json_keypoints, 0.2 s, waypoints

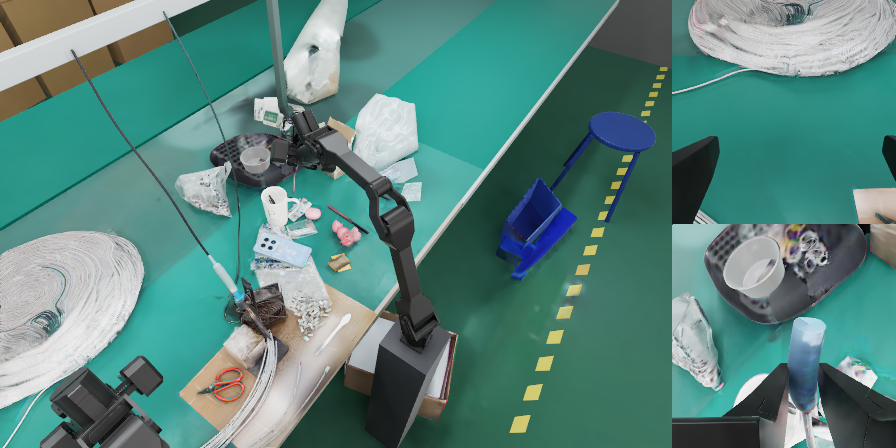R 530 -451 229, 68 -23 -70, -62 -69 -38, 12. L 355 289 274, 77 -1 -64, -2 -100 0, 86. Camera -142 250 1052, 39 -53 -75, -80 -60 0
{"right": {"points": [448.4, -423.4, 312.6, 539.7, -439.7, 234.9, 519.7, -461.8, 222.6]}, "left": {"points": [262.5, 291.0, 350.3, 354.0, 236.4, 273.9, 356.0, 342.2, 273.9]}}

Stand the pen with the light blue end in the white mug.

{"right": {"points": [470.6, -396.0, 312.2, 565.1, -414.6, 239.5, 552.1, -435.6, 232.6]}, "left": {"points": [262.5, 291.0, 350.6, 354.0, 236.4, 274.1, 355.9, 342.3, 274.2]}}
